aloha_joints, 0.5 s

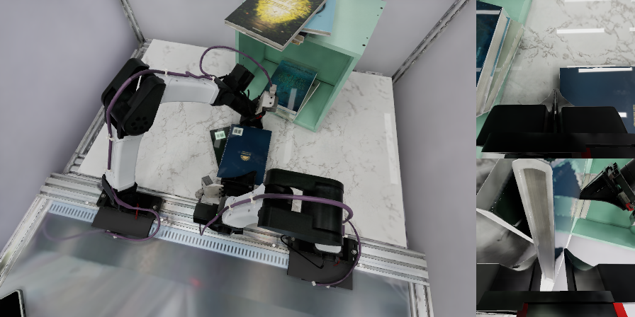R joints 89 113 48 -24 70 -1, 160 -59 36, 93 0 -36, 36 0 93, 32. L joints -36 123 83 -13 40 42, 356 -60 45, 0 -79 -61, -100 1 -1, 0. Camera -93 -68 717, 41 9 -91, 21 -98 0
[-0.623, 2.143, 1.444, -0.235, 0.695, 0.739, 0.00, 1.559, 1.973, 0.834, -0.425, 1.214, -0.015, 0.36]

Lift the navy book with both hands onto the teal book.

[-0.629, 2.131, 1.412, -0.218, 0.698, 0.734, 0.00, 1.577, 1.920, 0.849, -0.520, 1.232, 0.018, 0.00]
